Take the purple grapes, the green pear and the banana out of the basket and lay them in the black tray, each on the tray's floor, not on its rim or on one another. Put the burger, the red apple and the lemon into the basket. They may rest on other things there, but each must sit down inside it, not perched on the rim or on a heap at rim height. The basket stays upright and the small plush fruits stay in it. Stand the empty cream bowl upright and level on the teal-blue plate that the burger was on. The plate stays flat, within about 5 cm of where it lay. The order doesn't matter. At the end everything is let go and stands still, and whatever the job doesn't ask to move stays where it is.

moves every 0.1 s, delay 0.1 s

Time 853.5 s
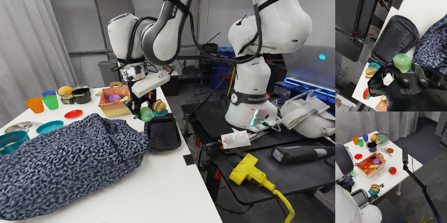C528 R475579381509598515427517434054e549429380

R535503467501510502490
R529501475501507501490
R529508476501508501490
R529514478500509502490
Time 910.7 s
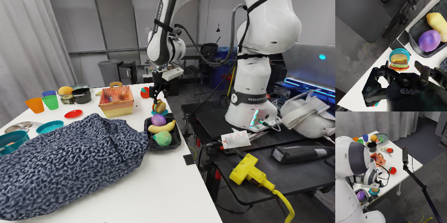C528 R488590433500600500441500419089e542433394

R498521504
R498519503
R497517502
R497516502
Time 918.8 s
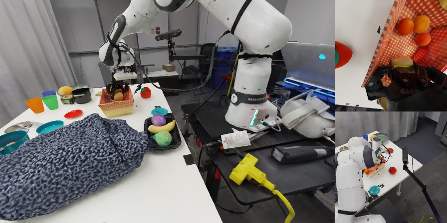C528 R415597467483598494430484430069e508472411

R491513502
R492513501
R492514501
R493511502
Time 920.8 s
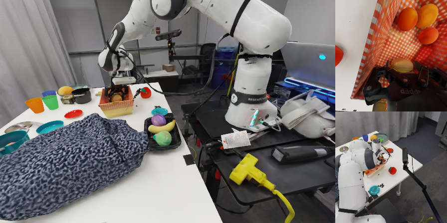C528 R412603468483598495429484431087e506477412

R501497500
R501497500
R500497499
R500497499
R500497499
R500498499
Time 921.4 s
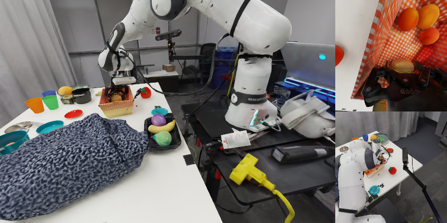C528 R413603468483598495429485431089e506477413

R501498499
hold
hold
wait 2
R503491498
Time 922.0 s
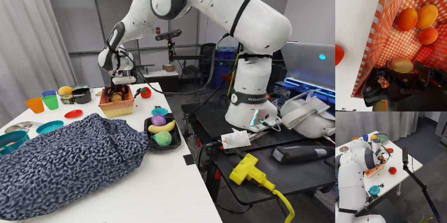C528 R412602468483598495430484431089e506477413

R505482497
R509467495
R513455493
R521443494
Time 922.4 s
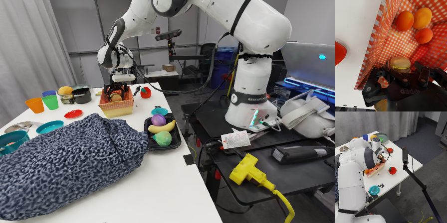C528 R412597467483598495430484431089e508473412

R529435496
R536447502500508497500
R540461507500515496500
R542481512500521495500
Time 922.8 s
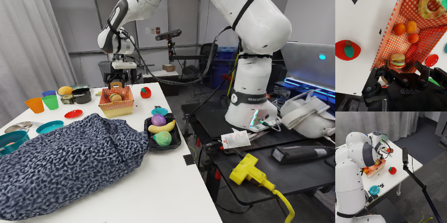C528 R417580468483598494427483433089e513462410

R541495516500523494500
R541504521500525494500
R540507524501525494500
R539507527501526494500
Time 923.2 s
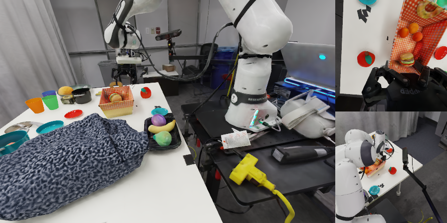C528 R429577474487599496413487452089e517456409

R538506527501526494500
R537505527501526495500
R536505527501526495500
R524503518501518496500
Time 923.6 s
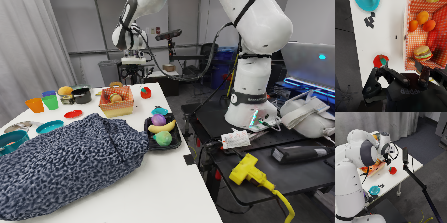C528 R441579483493600498403493477089e518455410

R520503517501516497500
R517503516501516497500
R517504517501516497500
R512504514501511498500
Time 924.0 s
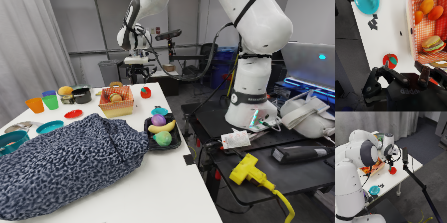C528 R449580488496600499400496494089e519455411

R509504513501510499500
R507505512501509499500
R507505512501509499500
R506505512501508499500
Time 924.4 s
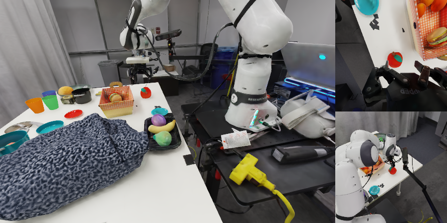C528 R454581492499600499400499504089e519455411

R504504511501507500500
R503504511501506500500
R502504510501506500500
R503504511501506500500
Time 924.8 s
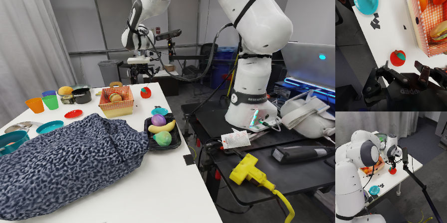C528 R457581494500600499401501510089e519456412

R500503509501505500500
R498503507501504501500
R496502506
R495502505
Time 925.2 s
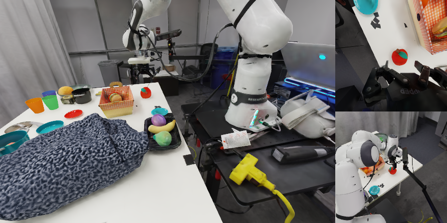C528 R458582495501600499401502514089e519456412

R494502505
R494502505
R494502505
R494501505
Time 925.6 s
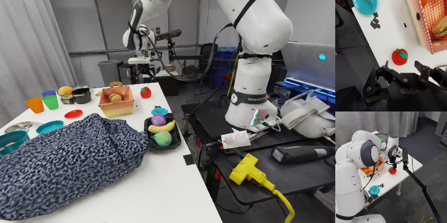C528 R459582495501600499401501516089e518456412

R494501504
R496501502
R497500501
hold
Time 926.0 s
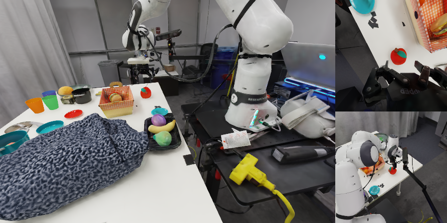C528 R457582496500600499401500516089e518457412

hold
hold
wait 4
R502509499
R503517499
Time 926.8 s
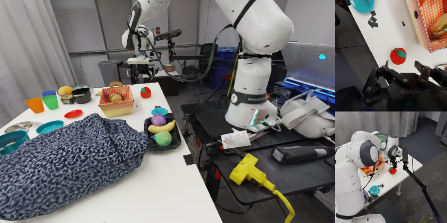C528 R457582496500600500401500516089e517458412

R503525499
R503530499
R502532498
R501532499
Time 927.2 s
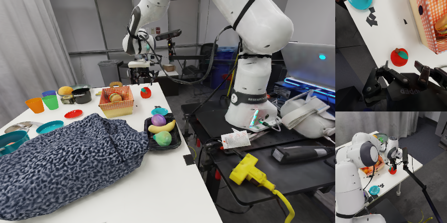C528 R458588496501600500401501516089e515460413

R500529499
R499525500
R498520501
R497513501
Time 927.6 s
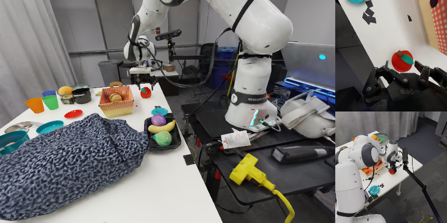C528 R459596496501600501401501516089e513464414

R496510501
R495509501
R495510501
R496512501
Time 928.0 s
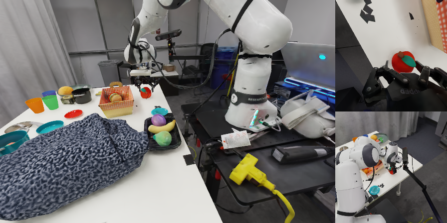C528 R459599496501600501401501516089e512466415

R496513501
R497512501
R496508501
R496505501
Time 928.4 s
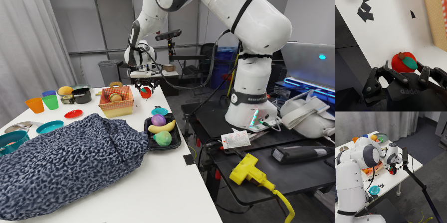C528 R459602496501600501401501516089e512468415

R496503501
R496502500
R496502500
R497502500
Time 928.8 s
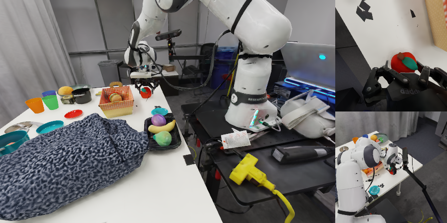C528 R458603496501600501401501516089e512469416

hold
hold
hold
hold
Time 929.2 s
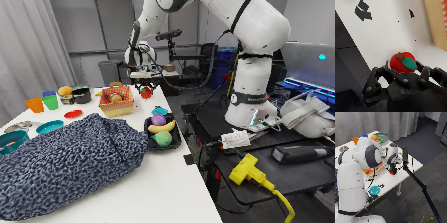C528 R458603496500600500401500516089e512469417

R501500499500499499460
R501500500500499499460
R501500500500500499460
R501500500500500499460
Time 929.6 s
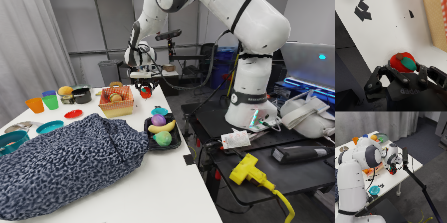C528 R457603496500600500401500515073e512469417

R502501499500500499460
R503501499500500499460
R503501499500500499460
R502501499
